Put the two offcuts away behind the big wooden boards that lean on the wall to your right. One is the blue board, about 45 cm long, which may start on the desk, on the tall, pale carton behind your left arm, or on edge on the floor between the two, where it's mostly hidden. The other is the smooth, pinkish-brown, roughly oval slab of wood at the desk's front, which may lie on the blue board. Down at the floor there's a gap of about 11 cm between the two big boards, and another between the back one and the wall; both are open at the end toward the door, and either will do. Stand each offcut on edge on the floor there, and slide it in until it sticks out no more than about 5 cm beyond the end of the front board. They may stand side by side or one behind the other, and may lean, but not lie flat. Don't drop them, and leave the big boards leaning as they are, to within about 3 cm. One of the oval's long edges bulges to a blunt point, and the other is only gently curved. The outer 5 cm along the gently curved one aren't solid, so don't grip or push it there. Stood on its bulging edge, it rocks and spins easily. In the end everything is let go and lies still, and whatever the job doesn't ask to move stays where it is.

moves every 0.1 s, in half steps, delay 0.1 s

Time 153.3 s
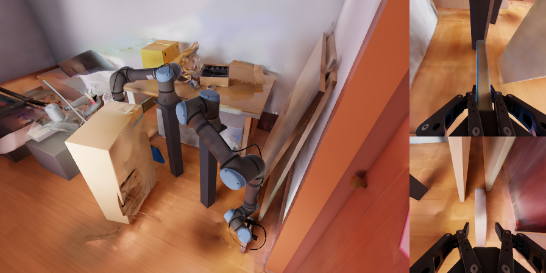C539 R572850420524585548591498458066 L348832632548583471457493410035

L497498500
L497498500
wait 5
R495486493499498502500 L496484505
R489472488500496503500 L492468506
R481454482499492504500 L488446511
R477448481499490504500 L487438513502502501490
R471434478498488506500 L484420516
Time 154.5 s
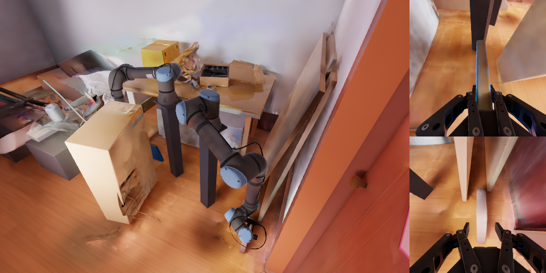C539 R571846419521585548592500460066 L346827633548583471457493410035

R465426479499488504500 L480410517503502500490
R459410481500486506500 L478392520
R454404483500484506500 L476382522503502497490
R449396486500484506500 L475368521
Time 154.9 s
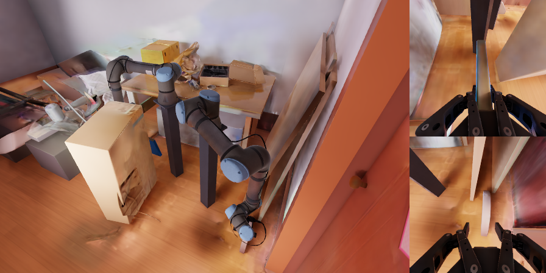C539 R565833415515586549595502468066 L343811636548583471456494410035

R445396488500484506500 L471362520500504497490
R444396492500484506500 L472358518
R444396495500484506500 L470358517497502497490
R442396498500484503500 L470358511
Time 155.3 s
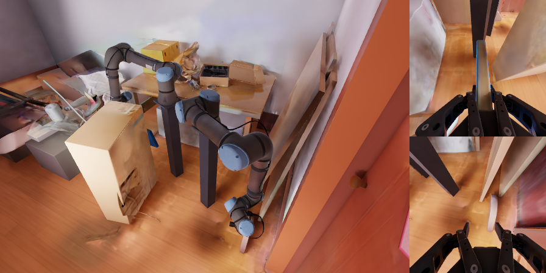C539 R554811413505586551598507479066 L337783640549582471455495411035

R442396498502484501500 L467358509500500497490
R442396501502484501500 L467358501
R442396501502486504500 L467358499
R441396502500486503500 L467358493501498498490
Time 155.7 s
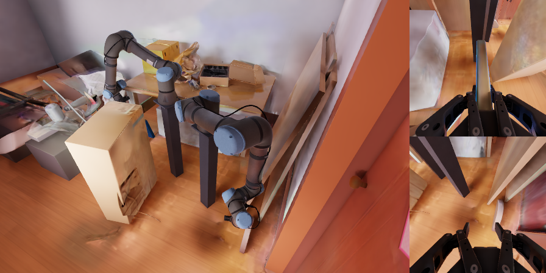C539 R544794413499585552599508488066 L332760642550581470455495411035

R441396502500486503500 L465358489504498498490
R442396504502486501500 L467360483
R442398504500486503500 L467360480504498498490
R441398502500486503500 L469360474503496500490
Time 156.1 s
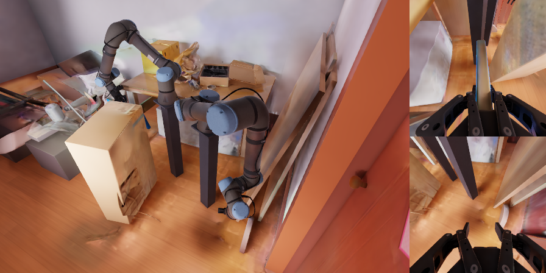C539 R534774414493585552599510497066 L326733640551581472456498410035

R439398504499486502500 L466360472503496500490
R439396504500486500505 L469360469503496500490
R440398507500486500505 L470360467503496497490
R440398507500484503505 L474360463501494498490
